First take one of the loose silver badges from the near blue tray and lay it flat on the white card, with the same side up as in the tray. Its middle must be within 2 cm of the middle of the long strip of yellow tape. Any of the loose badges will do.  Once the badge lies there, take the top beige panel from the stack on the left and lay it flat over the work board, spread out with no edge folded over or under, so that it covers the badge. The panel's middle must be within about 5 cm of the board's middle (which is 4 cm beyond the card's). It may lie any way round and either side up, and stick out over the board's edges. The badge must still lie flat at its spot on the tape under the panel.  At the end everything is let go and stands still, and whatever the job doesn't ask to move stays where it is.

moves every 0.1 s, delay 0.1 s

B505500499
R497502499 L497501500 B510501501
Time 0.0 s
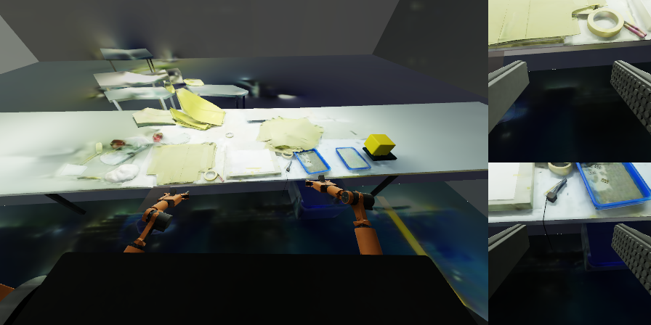C547 R602690391503566575600497499073e605648253 L403702379500566575600501498073e397650239 E500547

R497503499 L497502500 B515502502
R498502499 L498501500 B518502503
R498501499 L498501500 B519503503
R498501500 L498501500 B519503503
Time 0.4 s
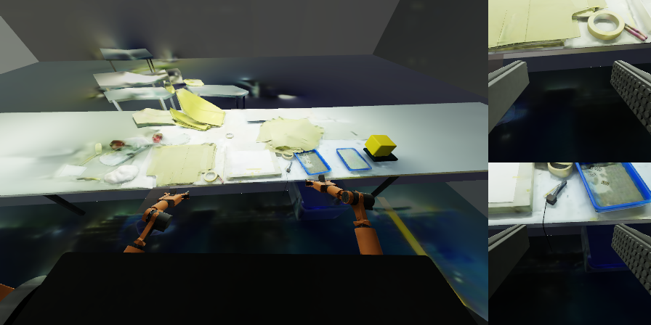C547 R602690391503566575600497499073e605648252 L403702379500566575600501498073e397650239 E500547

B519503504
B519503504
B520503504
B520503503
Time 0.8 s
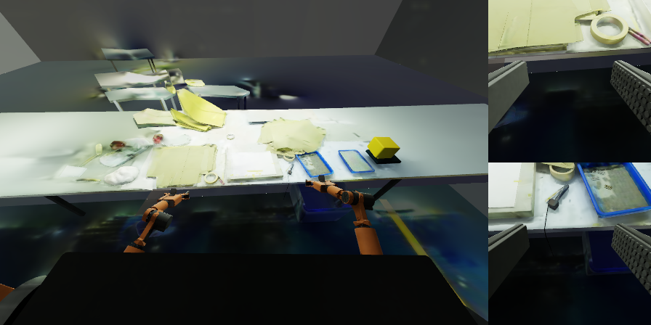C547 R602690391503566575600497499073e605648252 L403702379500566575600501498073e397650239 E500547

B520504503
B520504503
B519504504
B519503504
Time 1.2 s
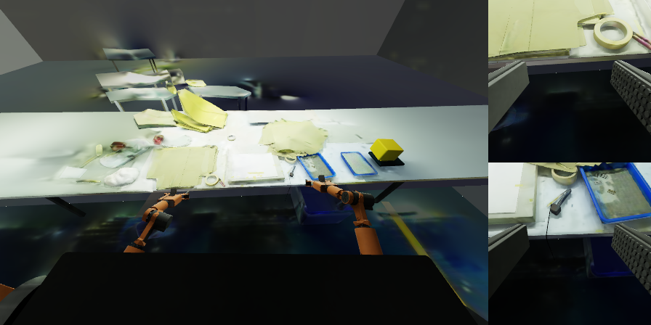C547 R602690391503566575600497499073e605648252 L403702379500566575600501498073e397650239 E500547

B519503504
B519503503
B519503503
B519503503
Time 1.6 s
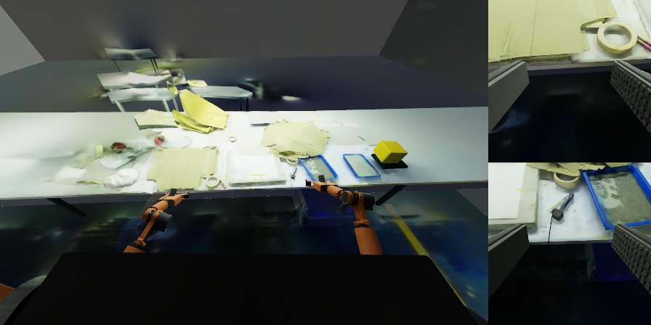C547 R602690391503566575600497499073e605648252 L403702379500566575600501498073e397650239 E500547

B519503504
B520504504
B520504504
B520504503
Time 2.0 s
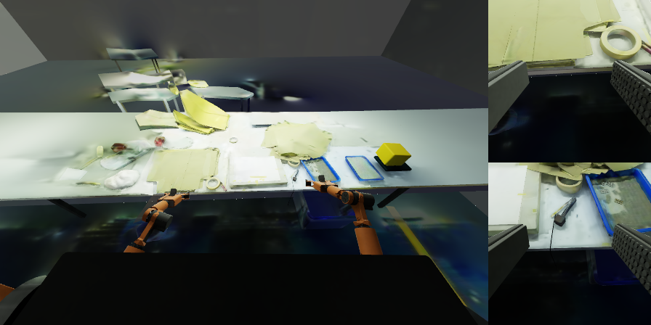C547 R602690391503566575600497499073e605648252 L403702379500566575600501498073e397650239 E500547

B520503503
B519503503
B519503504
B519503504
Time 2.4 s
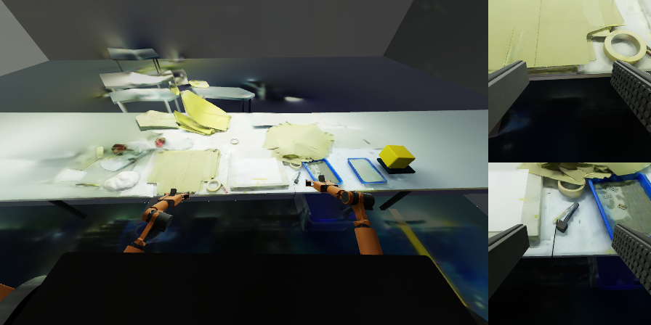C547 R602690390503566575600497499073e605648252 L403702379500566575600501498073e397650239 E500547

B519503504
B519503503
B519504503
B519504503
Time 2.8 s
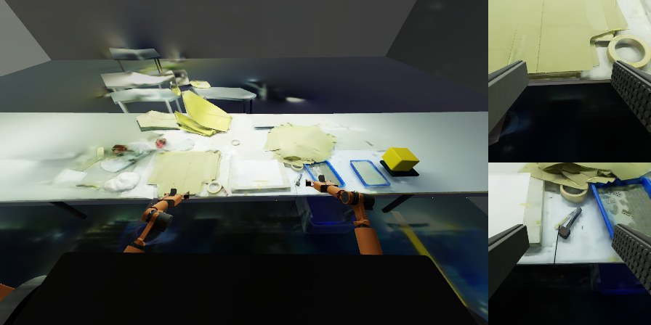C547 R602690390503566575600497499073e605648252 L403702379500566575600501498073e397650239 E500547

B520504504
B520503504
B520503504
B520503504
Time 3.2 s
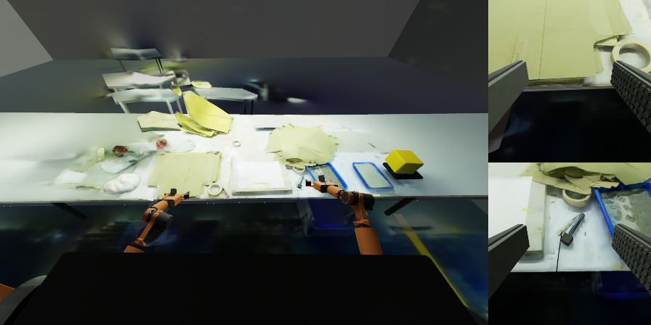C547 R602690390503566575600497499073e605648252 L403702379500566575600501498073e397650239 E500547

B519503503
B519503503
B519503503
B519503504
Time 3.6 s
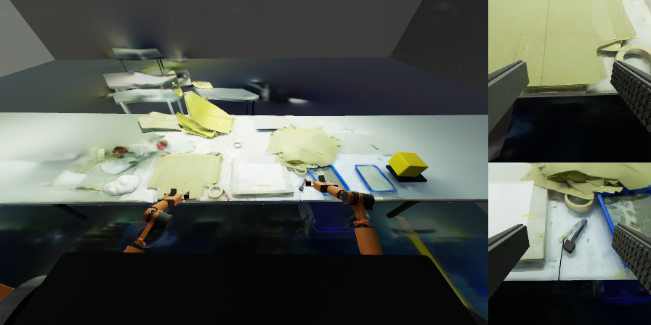C547 R602690390503566575600497499073e605648252 L403702379500566575600501498073e397650239 E500547

B519504504
B519504504
B519504503
B520503503
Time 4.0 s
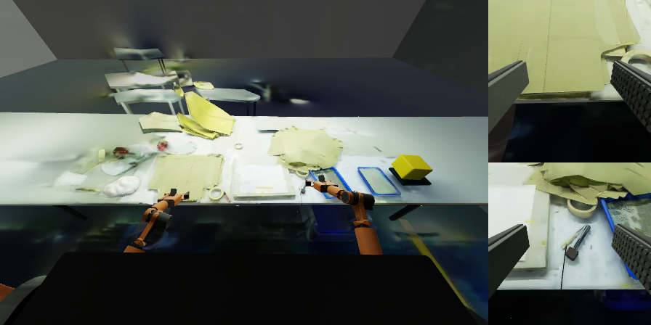C547 R602690390503566575600497499073e605648252 L403702379500566575600501498073e397650239 E500547

B520503503
B520503504
B520503504
B519503504
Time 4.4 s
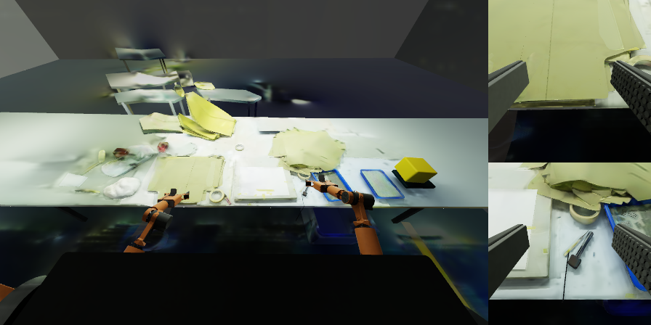C547 R602690390503566575600497499073e605648252 L403702379500566575600501498073e397650239 E500547

B519503503
B519503503
B519503503
B519504504
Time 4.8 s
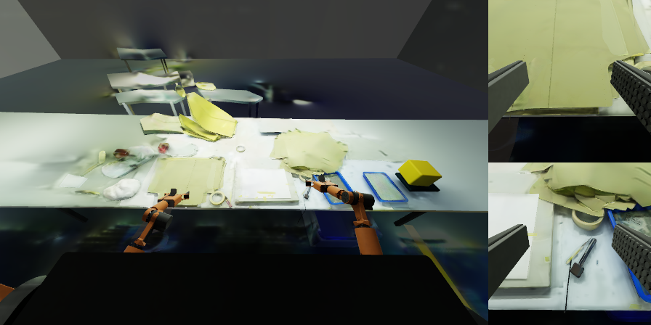C547 R602690390503566575600497499073e605648252 L403702379500566575600501498073e397650239 E500547

B520504504
B520504504
B520503503
B520503503
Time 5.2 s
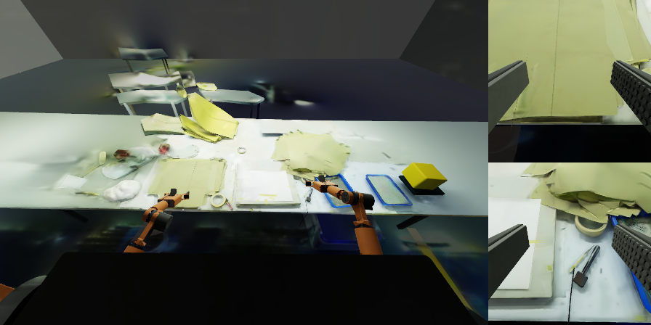C547 R602690390503566575600497499073e605648252 L403702379500566575600501498073e397650239 E500547

B519503503
B519503504
B519503504
B519503504
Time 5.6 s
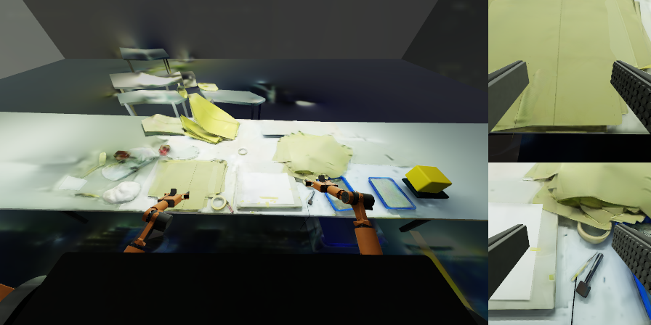C547 R602690390503566575600497499073e605648252 L403702379500566575600501498073e397650239 E500547

B519503503
B519503503
B520503503
B520504504
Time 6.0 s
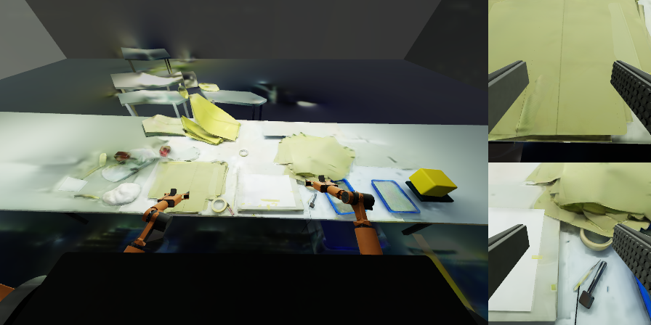C547 R602690390503566575600497499073e605648252 L403702379500566575600501498073e397650239 E500547

B520504504
B520504504
B519503503
B519503503
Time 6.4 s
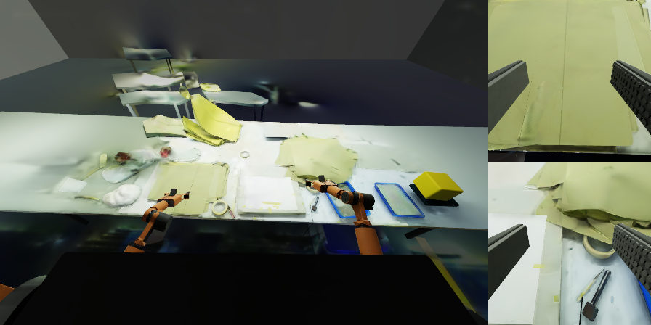C547 R602690390503567575600497499073e605648252 L403702379500566575600501498073e397650239 E500547

B519503503
B519503504
B519503504
B520503504
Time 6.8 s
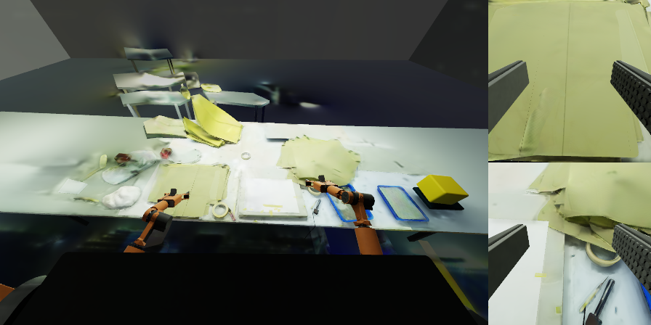C547 R602690390503567575600497499073e605648252 L403702379500566575600501498073e397650239 E500547

B520503503
B520503503
B520503503
B519504504
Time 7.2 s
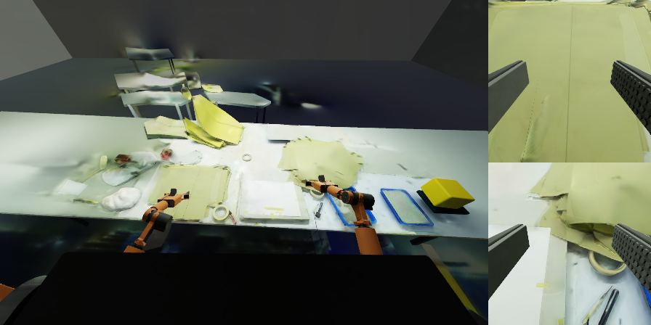C547 R602690390503567575600497499073e605648252 L403702379500566575600501498073e397650239 E500547

B519504504
B519504504
B519503503
B519503503
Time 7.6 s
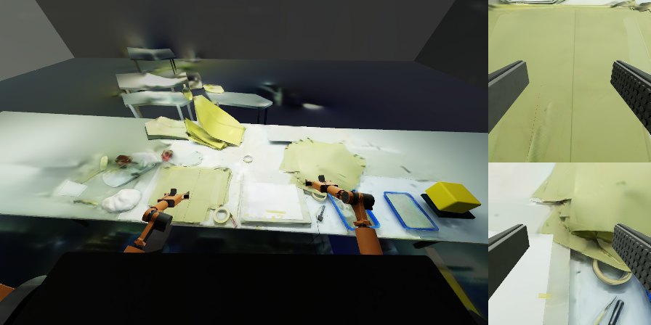C547 R602690390503567575600497499073e605648252 L403702379500566575600501498073e397650239 E500547

B520503503
B520503503
B520503503
B520503504
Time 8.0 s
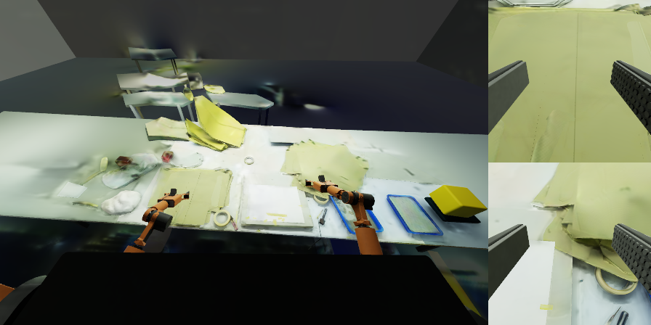C547 R602690390503567575600497499073e605648252 L403702379500566575600501498073e397650239 E500547

B519503504
B519503504
B519503504
B519503503
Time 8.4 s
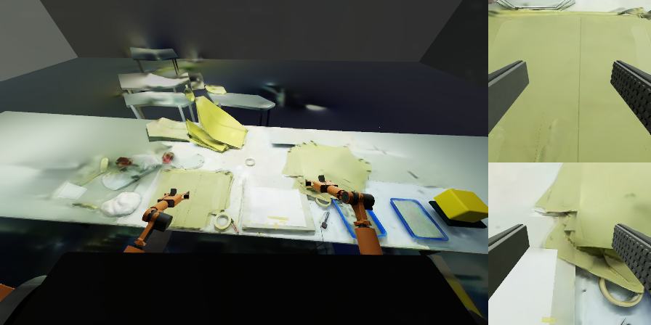C547 R602690390503567575600497499073e605648252 L403702379500566575600501498073e397650239 E500547

B519503503
B520504503
B520504504
B520504504
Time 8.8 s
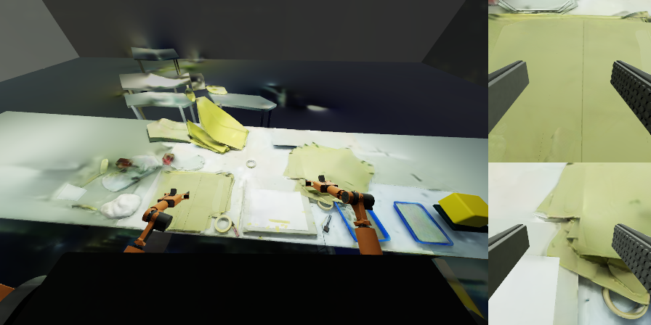C547 R602690390503567575600497499073e605648252 L403702379500566575600501498073e397650239 E500547

B520503504
B519503504
B519503503
B519503503
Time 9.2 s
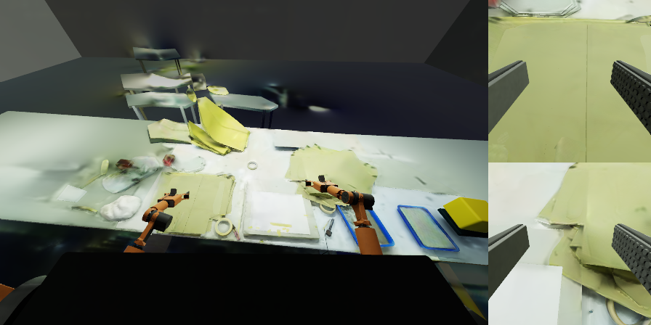C547 R602690390503567575600497499073e605648252 L403702379500566575600501498073e397650239 E500547

B519503503
B520503504
B520503504
B520503504
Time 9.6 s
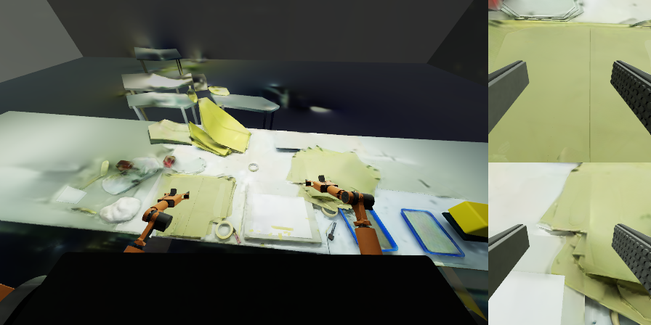C547 R602690390503567575600497499073e605648252 L403702379500566575600501498073e397650239 E500547

B520503503
B519503503
B519503503
B519503504
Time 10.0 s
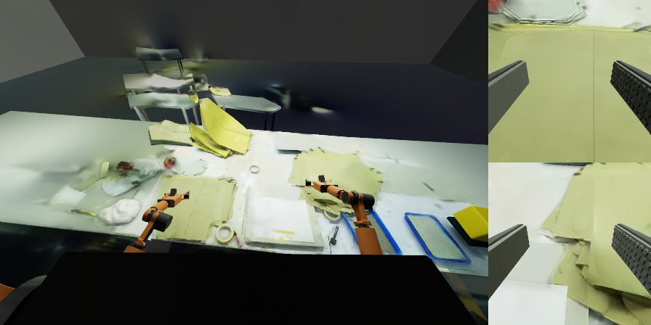C547 R602690390503567575600497499073e605648252 L403702379500566575600501498073e397650239 E500547

B519504504
B520504503
B520504503
B520503503
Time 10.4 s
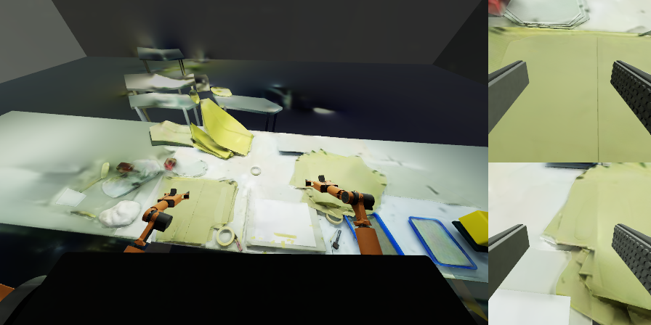C547 R602690390503567575600497499073e605648252 L403702379500566575600501498073e397650239 E500547

B520503504
B519503504
B519503504
B519503503
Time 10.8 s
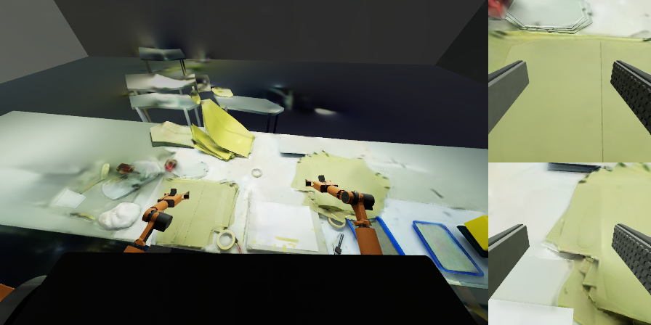C547 R602690390503567575600497499073e605648252 L403702379500566575600501498073e397650239 E500547

B519503503
B515502502
B510502502
B505501501
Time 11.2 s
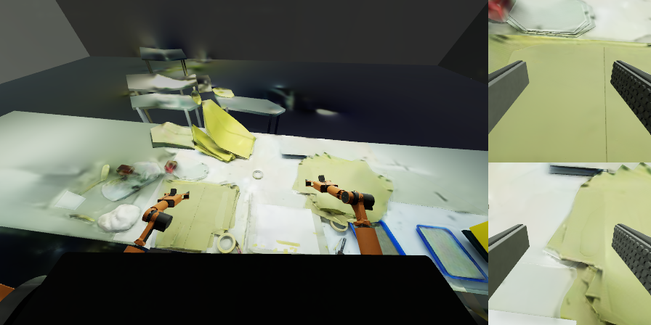C547 R602690390503567575600497499073e605648252 L403702379500566575600501498073e397650238 E500547

hold
hold
hold
R506501492499501500500
R511500484497503501500
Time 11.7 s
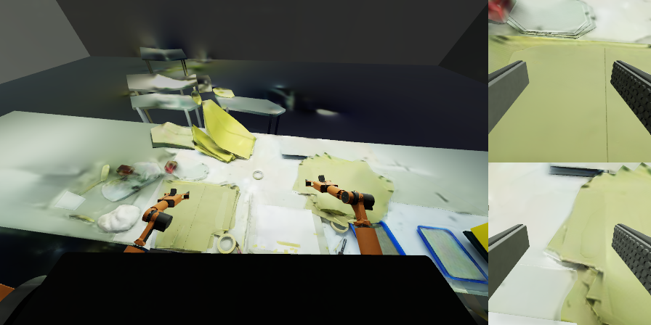C547 R602690390503567574600497499073e606648251 L403702379500566575600501498073e397650239 E500547

R522502469494505502500
R532503458492507502500
R540506449491508502500
R542507446490508503500
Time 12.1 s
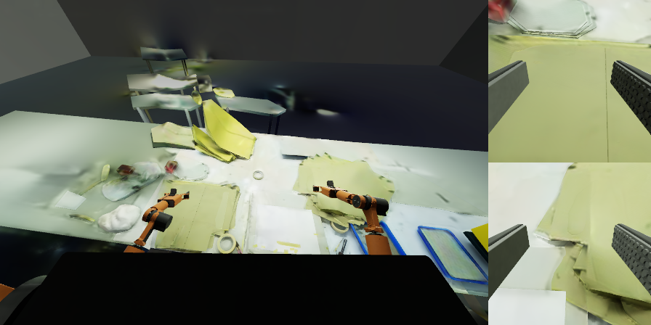C547 R615691373507574566599499490073e610648243 L403702379500566575600501498073e397650239 E500547

R544509445490509503500
R546510446490509503500
R547511447490509503500
R548511449490509502500
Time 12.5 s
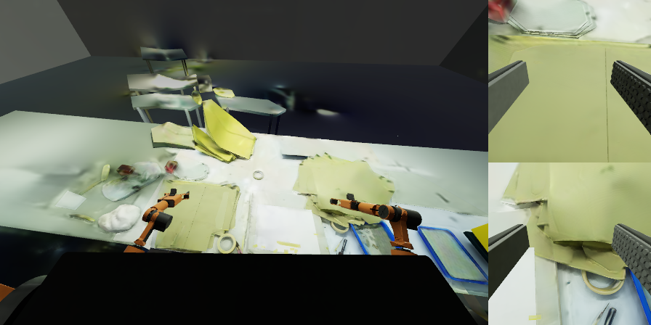C547 R633695351511584553597502476073e618646232 L403702379500566575600501498073e397650239 E500547

R548514450490508502500
R549516452491508503500
R549520453491508503500
R549523455491508502500
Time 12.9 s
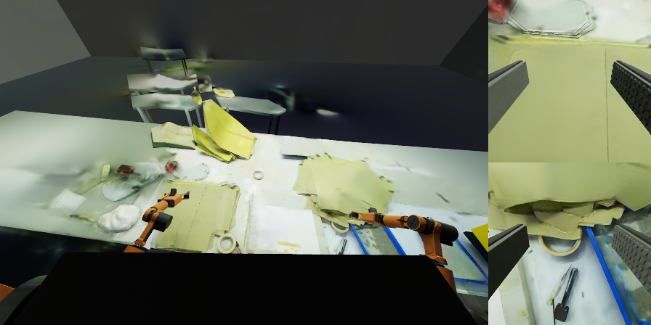C547 R654702330513591540593502465073e627642224 L403702379500566575600501498073e397650239 E500547

R549527457491508502500
R549529459491508503500
R545528464492507502500
R542527468494506502500
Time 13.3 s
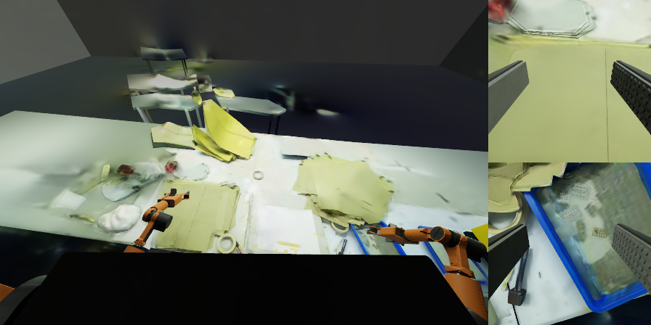C547 R674714313514596526589500454073e634638220 L403702379500566575600501498073e397650239 E500547

R530520477496504502500
R520512486497503501500
R509505494
R502501498
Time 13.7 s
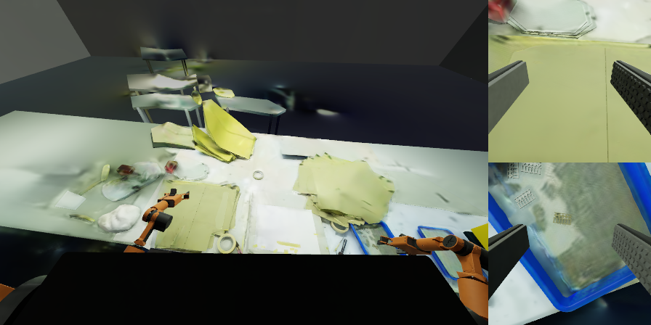C547 R683721305513597520587499450073e637637220 L403702379500566575600501498073e397650239 E500547

hold
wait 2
R499503504496502502495
R498506507492505505495
R498514513488508508495
